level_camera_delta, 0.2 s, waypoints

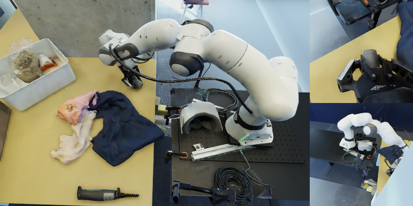R -104 873 686, 46 84 -28, -53 0 -85, 56. Camera 889, 0 85 53, 100 0 0

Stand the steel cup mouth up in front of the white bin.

R497480499506500510459
